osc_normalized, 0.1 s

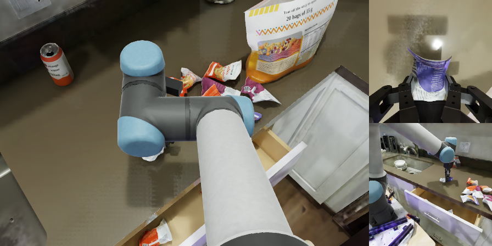R 508 -114 46, -1 1 -100, -76 -64 0, 46. Camera 137 1 746, 46 -24 -85, -48 -88 -1

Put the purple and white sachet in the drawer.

[-0.051, -0.006, 0.053, 0.001, 0.002, -0.054, 0.87]
